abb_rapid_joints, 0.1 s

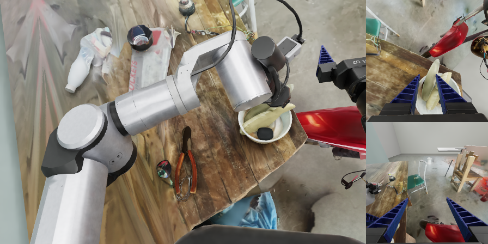R joints -25 -15 -9 -128 -16 71 -87, 542 -230 191, 96 12 -27, 13 -99 1, 103. L joints -89 28 -62 -76 68 69 63, 495 -85 77, 36 -34 -87, -68 -73 0, 43. Camera 144 -2 714, 38 20 -90, 8 -98 -18
T_ROB_R: MoveAbsJ [-24.7,-15.4,-9.0,-128.5,-16.3,70.6,-86.7], vmax, fine, tool0;
T_ROB_R: g_MoveTo 103.4;
T_ROB_L: MoveAbsJ [-88.9,28.0,-62.4,-76.1,68.1,69.2,63.4], vmax, fine, tool0;
T_ROB_L: g_MoveTo 43.3;

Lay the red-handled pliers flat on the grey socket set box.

T_ROB_L: MoveAbsJ [-89.8,31.7,-60.9,-81.9,69.6,72.3,61.2], vmax, fine, tool0;
T_ROB_L: g_MoveTo 44.4;
